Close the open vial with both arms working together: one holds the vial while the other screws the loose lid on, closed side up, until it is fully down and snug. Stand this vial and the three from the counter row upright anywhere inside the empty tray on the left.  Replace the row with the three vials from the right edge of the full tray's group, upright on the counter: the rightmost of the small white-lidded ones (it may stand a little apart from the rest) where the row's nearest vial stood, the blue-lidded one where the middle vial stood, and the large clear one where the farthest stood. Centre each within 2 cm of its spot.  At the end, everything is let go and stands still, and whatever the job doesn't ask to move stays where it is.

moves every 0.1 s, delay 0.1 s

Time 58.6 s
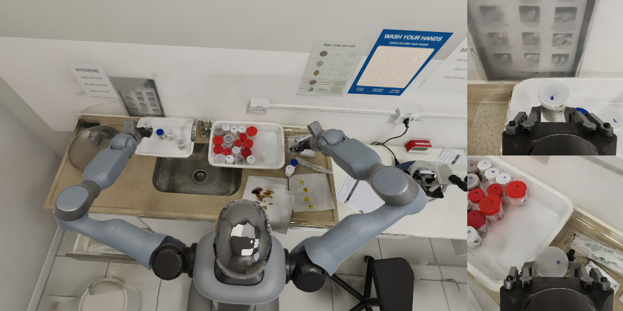C561 R576788419474587542585500553052e613671313 L390797454507569572599502489035e371712315

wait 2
R499509500 L501508501
R498517500499501500490 L501517501
R499530500 L500532500
R499536501 L499543499
R501532499 L498539497
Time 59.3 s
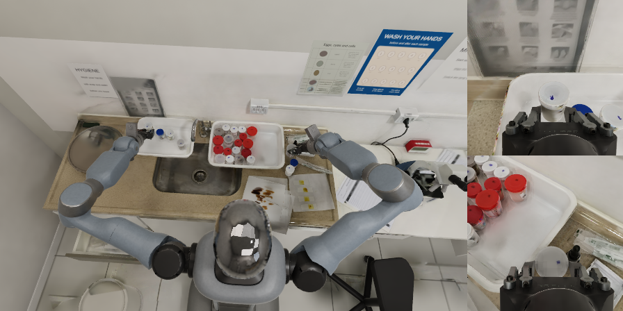C561 R575799419474587541585501553052e613674316 L391807455507568573599502489035e373713318

R501523500 L498527497
R501514503 L498514499
R501510502 L499512499
R501504502501500500514 L499507499500500501516
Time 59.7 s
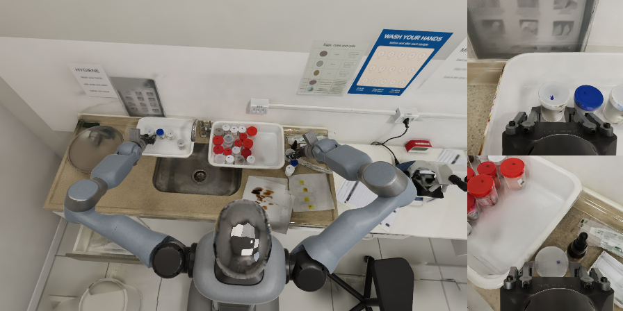C561 R576806419474588541585501552052e613678320 L390814455507568573599502489035e374715322

R501500502501500500507 L500504498500501501516
R501499501500500500505 L500501498500501500513
L500502498
R504492497 L498497494
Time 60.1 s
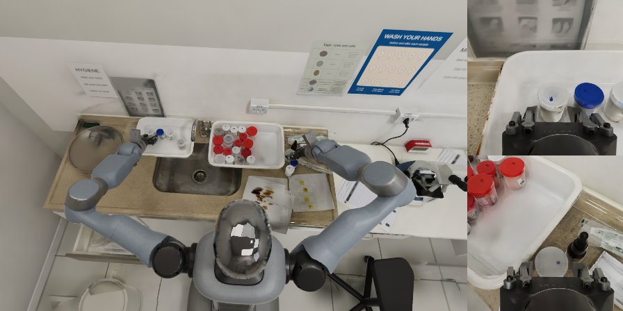C561 R575806419473587541585501553059e614678319 L391815454508568573599502488049e373715320

R506485494 L498492489
R510469485 L498481477
R514457476 L499472468
R515449475e513480450 L501461465
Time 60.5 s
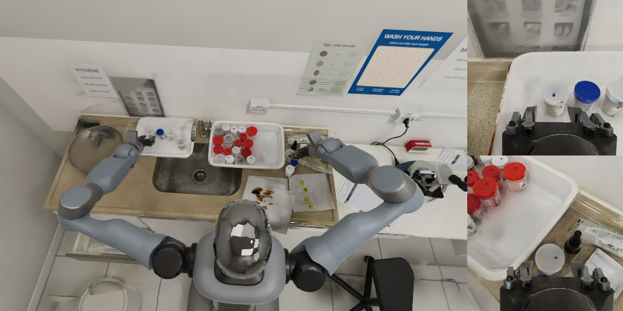C561 R580794414474587541585501553059e616673310 L388807446506568573599503489049e369716310

R514449475 L504454465
R510463482 L505453470
R507477489 L505455475
R503492492e489485494 L504468483
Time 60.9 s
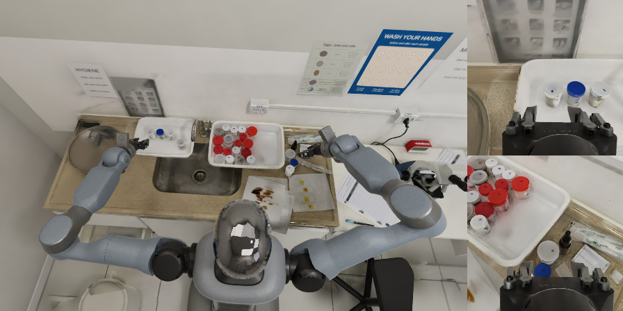C561 R584778406474587541585501553059e618667296 L387790433507569572599502488049e364721291

R501498497e485484502 L503479490
R501501498 L502491495
R501501498 L501497498
hold
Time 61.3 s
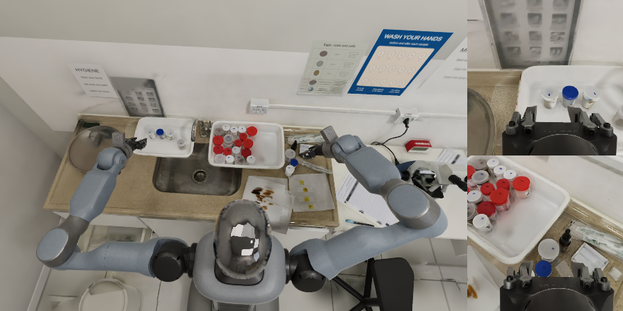C561 R584778406474587541585501553059e615664295 L388785430508568573599502488049e363725286

hold
hold
hold
hold
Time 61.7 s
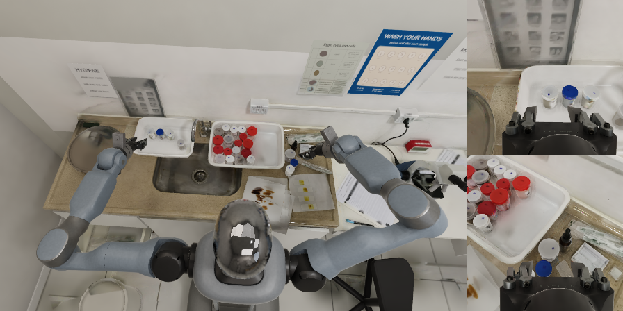C561 R584778405474587541585501553059e615664295 L388785430507568573599502488049e363725285

hold
hold
hold
hold
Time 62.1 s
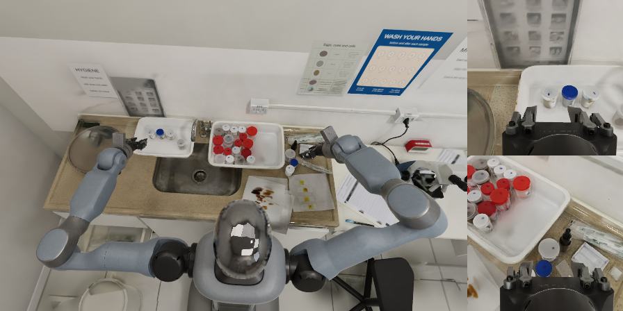C561 R584778405474587541585501553059e615664295 L388785430507568573599502488049e363725285

hold
hold
hold
hold
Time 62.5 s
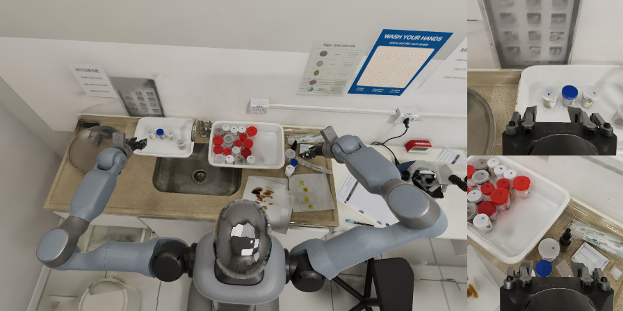C561 R584778405474587541585501553059e615664295 L388785430507568573599502488049e363725285

done
